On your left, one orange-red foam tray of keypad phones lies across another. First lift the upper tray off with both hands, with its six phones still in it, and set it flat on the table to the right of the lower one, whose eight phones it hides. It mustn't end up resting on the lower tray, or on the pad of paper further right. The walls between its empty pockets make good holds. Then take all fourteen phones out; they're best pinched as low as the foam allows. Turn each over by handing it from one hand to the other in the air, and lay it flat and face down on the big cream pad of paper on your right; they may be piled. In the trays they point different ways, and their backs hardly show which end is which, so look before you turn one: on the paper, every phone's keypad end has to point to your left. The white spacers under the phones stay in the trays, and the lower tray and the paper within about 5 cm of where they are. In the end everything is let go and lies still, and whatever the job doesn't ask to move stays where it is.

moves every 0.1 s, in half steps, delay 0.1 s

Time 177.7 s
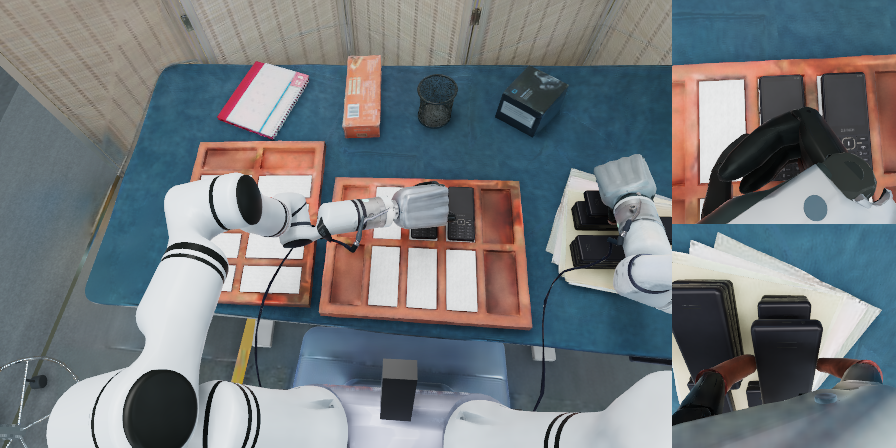C562 R614704357521598502503498600055e602603297 L525709362505594534599499488066e455616318

R500516504495502492490 L500512502492496503500
R502516500498502496490 L500512500
R502516500498502496490 L500510500498500500500
R502516500 L500512496
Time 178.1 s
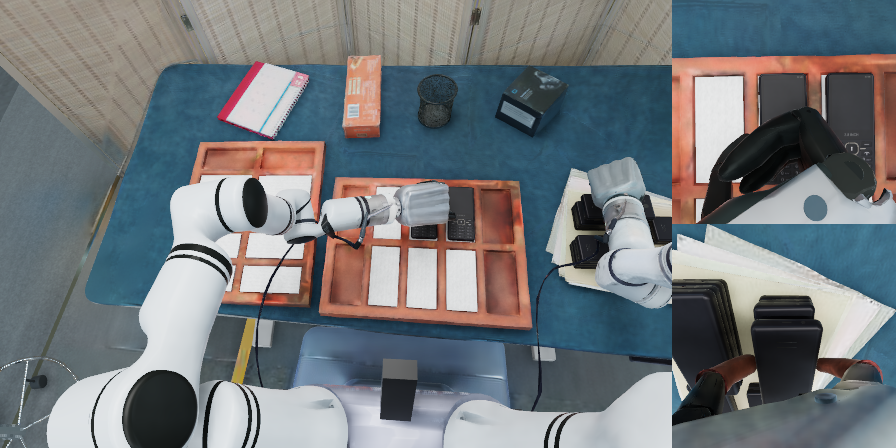C562 R614707358525597499505500600055e599606299 L526711362503595531600500490066e456617318

R500514500498500498490 L498510498498498502500
R500512500 L500510498
R502510500 L500508500
R500506500 L500504498
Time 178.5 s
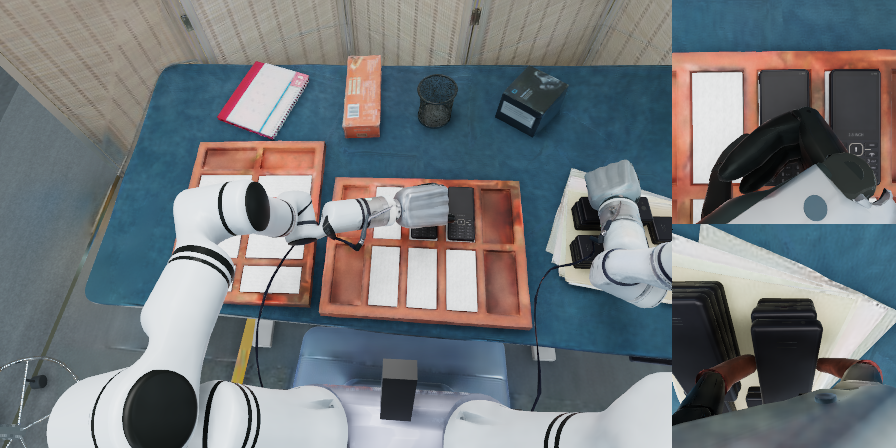C562 R614709358526597498505501600055e598608299 L526712362502595530600500491066e456618318

R500504498
hold
hold
hold
R502502500500500498525 L500512500
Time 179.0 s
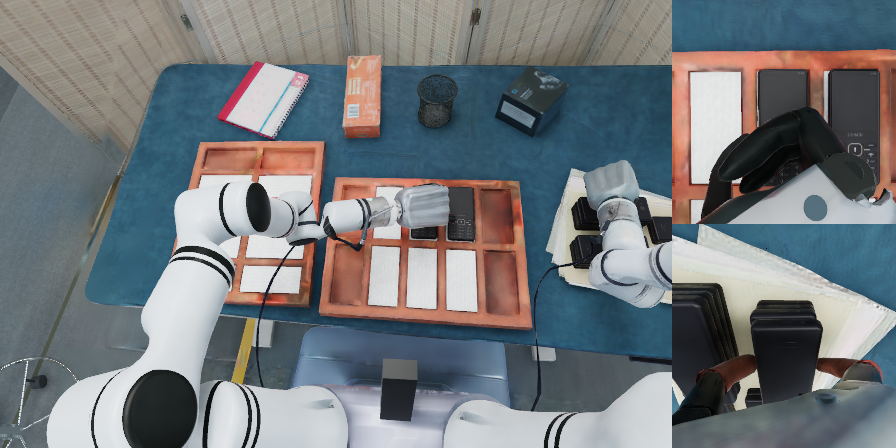C562 R614709358526597498505501600055e598608299 L526713362502595530600500491066e457619317

R502500500500500498525 L498522500
R500500500500500500514 L500518496500500500494
R500500500500500500505 L500510496500500500494
R500494500 L500502500500500500467
